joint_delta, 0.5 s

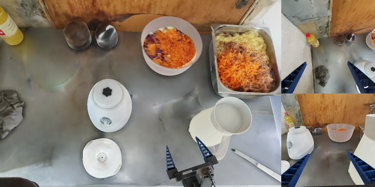R joints 76 -79 -7 -120 126 55 89, 235 -387 164, 94 28 -18, 28 -96 0, 101. L joints 24 164 39 -55 -31 -71 -94, 537 219 506, 57 -8 -82, -14 -99 0, 101. Camera 156 -211 873, 35 -5 -94, -1 -100 5

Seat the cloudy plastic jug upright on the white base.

R596392632605357703488500
